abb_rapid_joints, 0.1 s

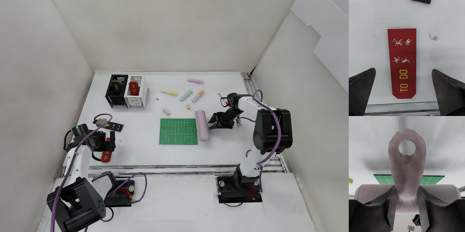R joints -1 103 65 -54 -20 88, 305 -216 55, -1 34 -94, -100 -2 1, 29. L joints 23 60 30 -31 16 26, 213 366 52, 54 -6 -84, -10 -100 1, 88. Camera -110 19 852, 52 -3 -85, -4 -100 0
T_ROB_R: MoveAbsJ [-1.2,103.3,65.5,-53.8,-19.9,88.3], vmax, fine, tool0;
T_ROB_R: g_MoveTo 29.4;
T_ROB_L: MoveAbsJ [22.7,59.9,29.9,-31.0,15.6,25.7], vmax, fine, tool0;
T_ROB_L: g_MoveTo 87.7;

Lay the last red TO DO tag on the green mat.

T_ROB_R: g_MoveTo 0.0;
T_ROB_L: MoveAbsJ [22.9,60.7,26.7,-26.3,15.4,25.0], vmax, fine, tool0;
T_ROB_L: g_MoveTo 88.1;
